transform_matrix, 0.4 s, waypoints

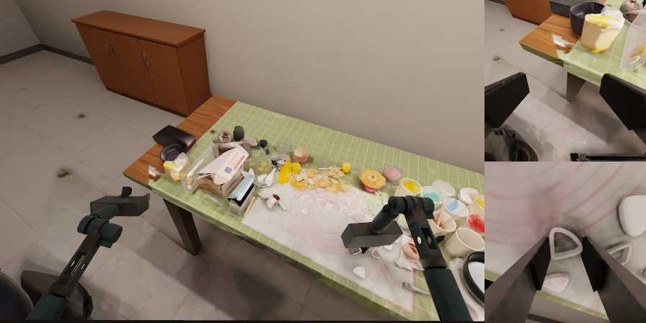R 437 -404 21, -1 0 -100, 7 -100 0, 34. L 608 404 93, 76 0 -65, 0 -100 -1, 80. Base. Camera 105 0 824, 69 0 -73, 0 -100 0
right matrix: 0.997 0.072 -0.005 0.437 0.072 -0.997 -0.004 -0.404 -0.006 0.003 -1.000 0.021; gripper: 0.034
left matrix: 0.655 -0.003 0.756 0.608 -0.009 -1.000 0.004 0.404 0.756 -0.010 -0.655 0.093; gripper: 0.080
base: 0.000 0.000 0.000

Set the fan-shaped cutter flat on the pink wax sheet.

right matrix: 0.997 0.072 -0.009 0.470 0.072 -0.997 -0.008 -0.368 -0.009 0.008 -1.000 0.037; gripper: 0.027
left matrix: 0.655 -0.002 0.756 0.608 -0.010 -1.000 0.005 0.404 0.756 -0.011 -0.655 0.093; gripper: 0.079
